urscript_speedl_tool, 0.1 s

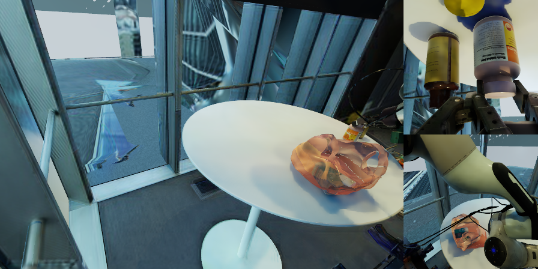R 713 357 759, -16 63 76, -98 -3 -18, 39. Camera 449, 3 51 86, 100 -6 0

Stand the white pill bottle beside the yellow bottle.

speedl(in_tool([0.005, 0.003, 0.003, 0.00, 0.00, 0.00]), a=5)
rq_move(254)
